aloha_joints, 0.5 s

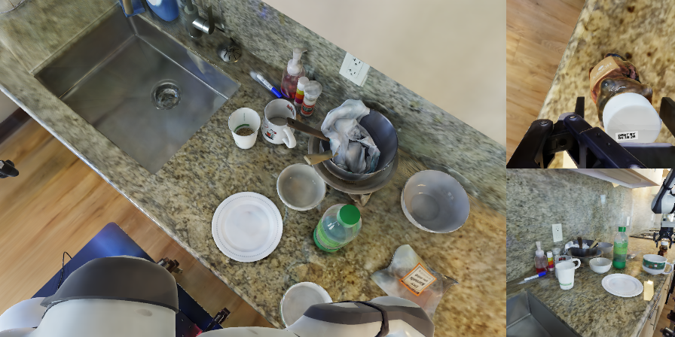R joints -25 22 -29 -119 16 138 1, 357 -463 104, 0 0 -100, 91 42 0, 75. Camera 281 -167 933, 28 23 -93, 64 -77 0
[-0.428, 0.390, -0.500, -2.082, 0.272, 2.412, 0.011, 0.84]

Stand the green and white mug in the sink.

[-0.356, 0.161, -0.527, -2.152, 0.101, 2.290, 0.024, 0.45]
